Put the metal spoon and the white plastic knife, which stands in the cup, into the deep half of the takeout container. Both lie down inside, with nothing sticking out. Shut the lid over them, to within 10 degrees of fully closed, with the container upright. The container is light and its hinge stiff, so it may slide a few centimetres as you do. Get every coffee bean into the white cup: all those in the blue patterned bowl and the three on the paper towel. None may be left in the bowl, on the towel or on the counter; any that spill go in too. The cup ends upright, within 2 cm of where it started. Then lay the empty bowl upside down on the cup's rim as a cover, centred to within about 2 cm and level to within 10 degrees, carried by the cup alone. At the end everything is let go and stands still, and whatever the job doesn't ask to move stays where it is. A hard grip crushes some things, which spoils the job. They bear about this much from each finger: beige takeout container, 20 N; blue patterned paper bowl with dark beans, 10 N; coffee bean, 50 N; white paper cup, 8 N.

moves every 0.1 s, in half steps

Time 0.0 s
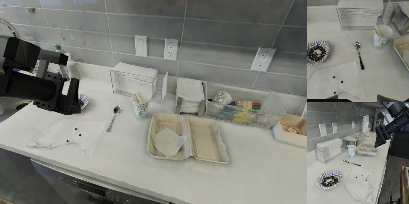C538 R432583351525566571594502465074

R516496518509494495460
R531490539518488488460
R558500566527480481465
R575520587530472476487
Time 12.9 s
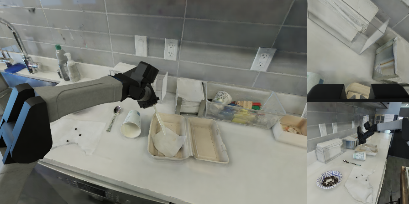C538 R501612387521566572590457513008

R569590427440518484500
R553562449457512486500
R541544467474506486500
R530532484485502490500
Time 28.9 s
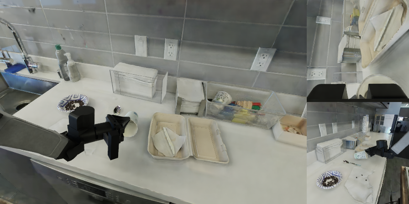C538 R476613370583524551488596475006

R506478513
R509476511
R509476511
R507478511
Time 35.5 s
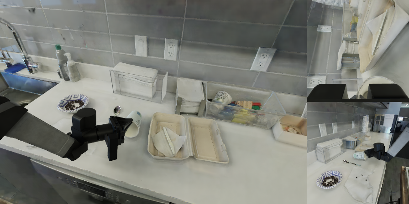C538 R479617372588520543488597480005

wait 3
R496504497
R495510493498498502500
R495510493
R495510493
R495510493
R495510493
R495510493
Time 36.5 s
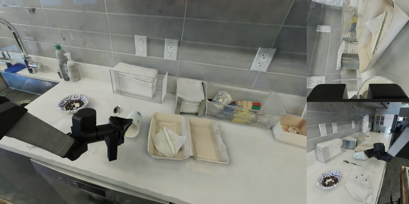C538 R479617371588521543487597479005

R497508495
hold
hold
hold
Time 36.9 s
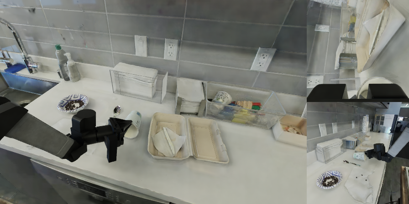C538 R478618371588522543487597479005

R500496500
R500496500
R500496500
R502496500
R502496500
R500496500
R500496500
hold
hold
R500496500
R500496500
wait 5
R500488500498500498500
R500480502496498497500
R500462500493494495500
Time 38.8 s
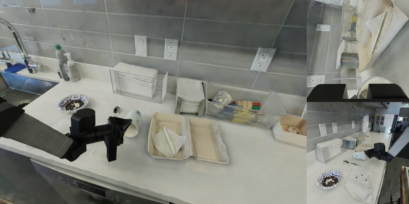C538 R478616371587521544488597479005

R502450500489492492500
R501446506483488490500
R503448510477484489500
R505460521470480486500
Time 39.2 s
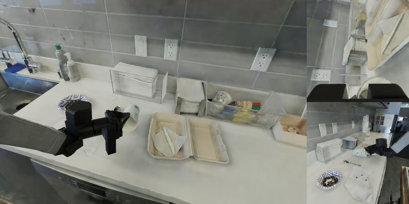C538 R477607371586518548494596473005

R506470529464474481500
R505482537459470478500
R503490541455466476500
R502490543453464475500
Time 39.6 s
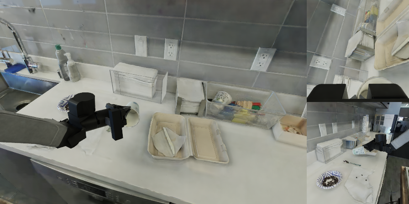C538 R477602377580518557509590458005

R500490544453462473500
R500494544451462473500
R500500542451462473500
R500508542449462473500
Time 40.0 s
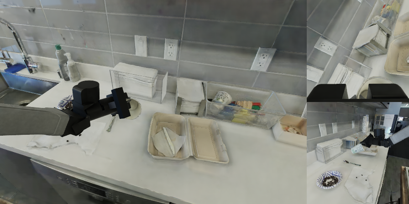C538 R476595383571519568531579446005

R503518541447464475500
R504530541445464474500
R503538539443464476500
R503544539443464476500
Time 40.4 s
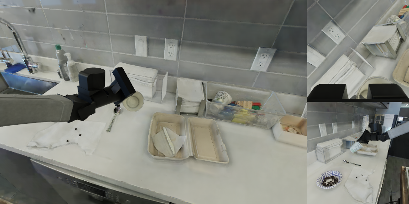C538 R476592389563522574549563440005

R503546539445464476500
R501548538445462476500
R499552538445462476500
R497554540445462476500
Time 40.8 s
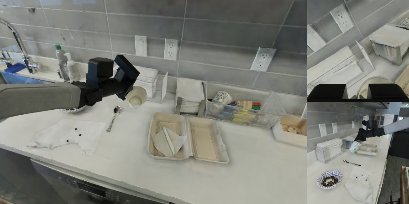C538 R478592396553532579568540439005

R499556538445462476500
R495558540445462476500
R491560539445460476500
R487560539445460476500
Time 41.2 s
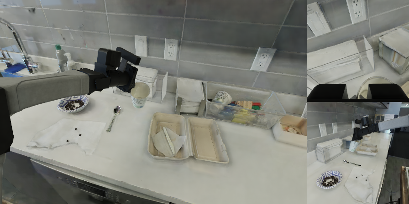C538 R478593403544541580582517446005

R487562537445460476500
R490564531446464479500
R491568525448466481500
R490578513456474486500
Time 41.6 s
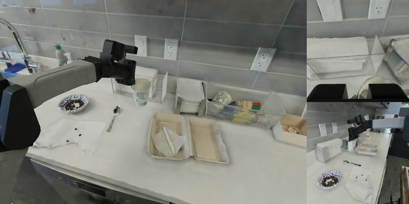C538 R478595410537551578591497459005

R491584505463480491500
R492588499472486496500
R496582501480492499500
R497568504486494500500
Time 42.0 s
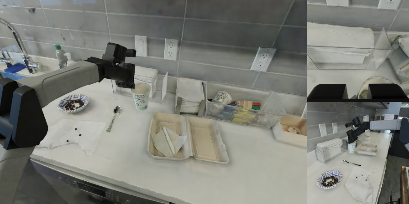C538 R477601409534557574593490465005

R497562504490496501500
R497558506490496501500
R497550508492496501500
R499540510494498501500
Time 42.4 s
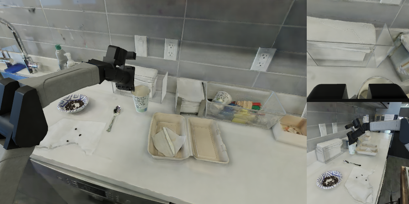C538 R477603408534559573593489466005

R499540510
R499540510
R499536510
R499524508
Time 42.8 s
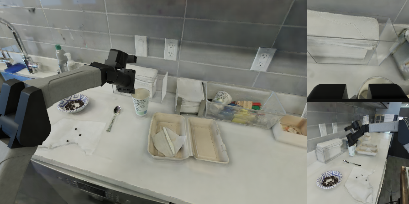C538 R477608409533561572594489466005

R499504506
R501488504
R504482503
R504482503
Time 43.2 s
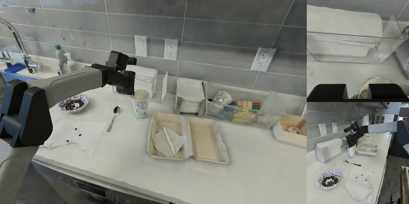C538 R476610409532562571594489467005

R504484503
R504488501
R502492500
R502494498
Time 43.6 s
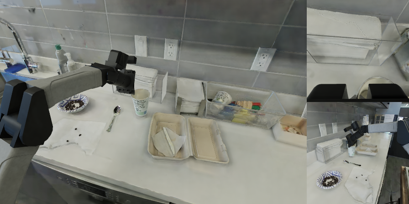C538 R477609410533561572594489467005

R502494498
R502496498
R502496498
R502496498
R500496498
R500496498
R500496498
R500496498
hold
R500496500
R500488502504498499500
R499478506508498497500
R497486504508498497500
R494498501506496499500
R492510497
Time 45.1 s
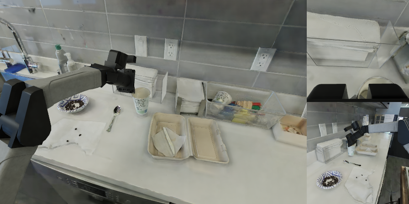C538 R477608411533559574594489467005

R492516497
R492514497
R494506497
R495508495500498502500
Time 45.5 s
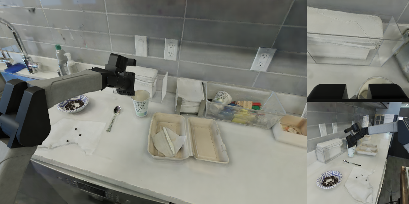C538 R477611410533559574594489467005

R495516493495500503500
R493518491
R493518491
R495518491
R495518491
R495518491
R495518491
R493518491
R493516491
R495516493
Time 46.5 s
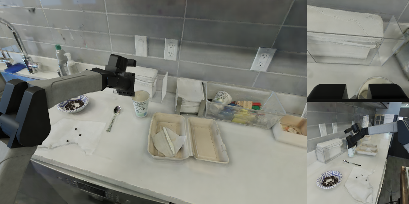C538 R476612410532560573594489467005

R497510495
R498504498
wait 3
R498502502
R500504500
R500504500
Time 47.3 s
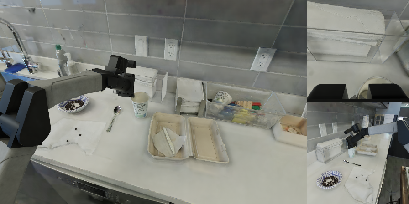C538 R476613409532561572594490468005

R500506500
R500504502502500498517
R502504502502500498517
R502500502502500498510
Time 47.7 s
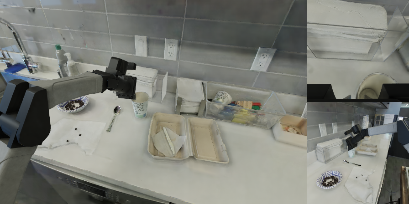C538 R475616409531562572594490468024

R505486507
R505484507
R505484507
R505484509
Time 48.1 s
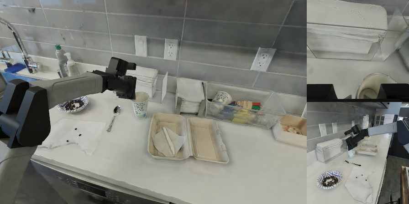C538 R476616409531562572594490468022

R503486506
R503488505
R500470498
R497454492
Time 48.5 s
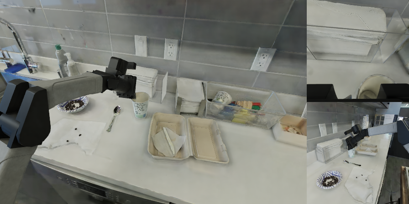C538 R476615409532561573594490468022

R492438487
R488424482
R467432477494494503508
R447452471487488508508
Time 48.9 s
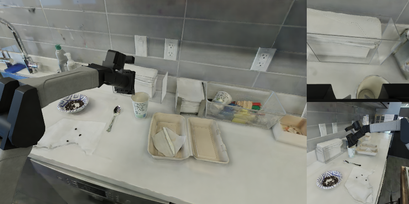C538 R474606407532560573594490468028

R423486461480482513505
R399516456473476519500
R396546451471476518500
R402570446472478516500
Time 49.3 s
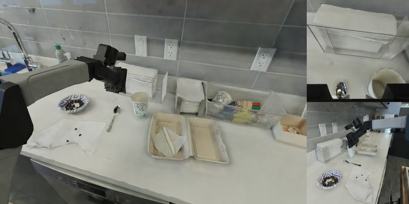C538 R462605403521567571597494477030

R423592443476484513500
R441600443483490508500
R462588456492494503500
R472568472
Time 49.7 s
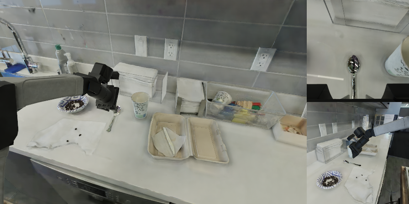C538 R452624391513577562598498482030

R485534494509496495500
R491510507513496494500
R498490516513498494500
R498484516511498493500
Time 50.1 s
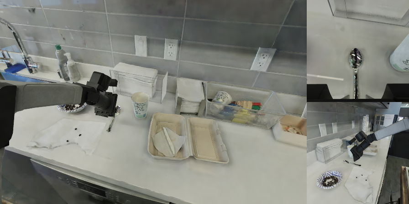C538 R451628390513576564598498482030

R496486512507498495500
R495492505
R494498501
R494502499
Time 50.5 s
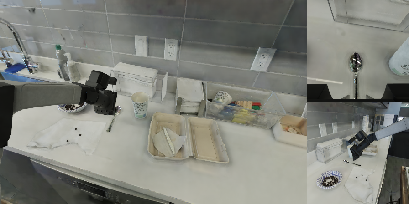C538 R451627391514574566598497483030

R494502497
hold
hold
R504498501
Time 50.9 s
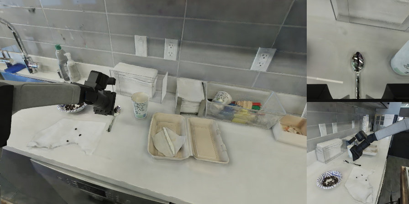C538 R450627391513574566599497484030

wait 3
R505494509502500500500
R508490517506500499500
R509498523
R510506528
R512516532
R510530534
